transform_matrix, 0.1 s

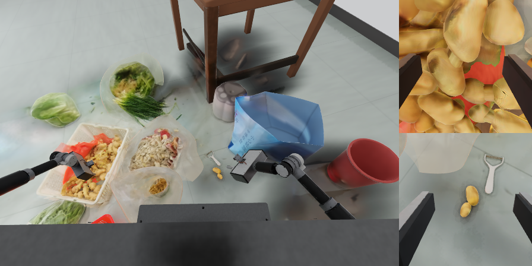R 469 -147 286, 42 45 -79, 74 -67 1, 50. L 512 671 102, 13 5 -99, -76 -63 -13, 50. Base. Camera 145 -2 1093, 53 2 -85, -1 -100 -3
right matrix: 0.528 0.741 0.416 0.469 0.589 -0.672 0.449 -0.147 0.612 0.008 -0.791 0.286; gripper: 0.050
left matrix: 0.631 -0.764 0.134 0.512 -0.775 -0.631 0.047 0.671 0.049 -0.133 -0.990 0.102; gripper: 0.050
base: 0.000 0.000 0.000

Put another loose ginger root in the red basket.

right matrix: 0.527 0.740 0.417 0.469 0.588 -0.672 0.449 -0.147 0.613 0.009 -0.790 0.286
left matrix: 0.627 -0.767 0.139 0.515 -0.778 -0.627 0.044 0.668 0.053 -0.136 -0.989 0.096; gripper: 0.049
